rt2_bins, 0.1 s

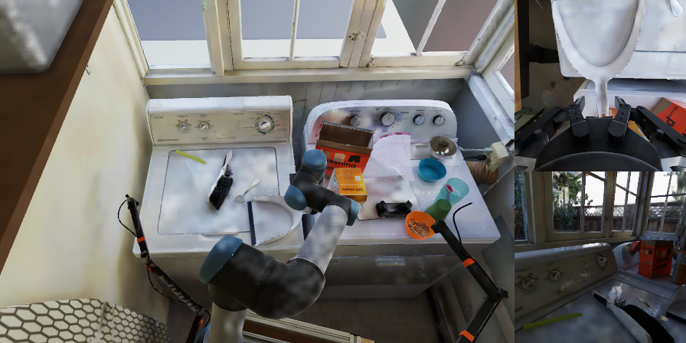R 576 -196 127, 0 -8 -100, 100 5 0, 60. Camera -60 4 1242, 58 1 -81, 0 -100 -1

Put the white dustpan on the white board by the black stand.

0 128 128 128 129 129 127 76
